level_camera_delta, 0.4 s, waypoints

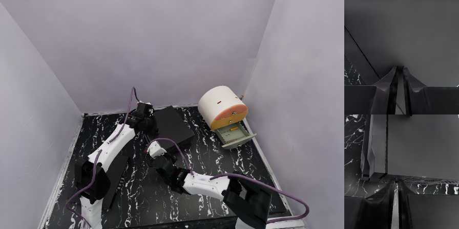R -57 748 389, -26 34 90, 80 -45 40, 4. L -107 720 512, 25 77 58, 94 -34 5, 9. Camera 873, -2 76 65, 100 3 0

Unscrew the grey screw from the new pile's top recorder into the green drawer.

R496502502524500460496 L499506499498499502499
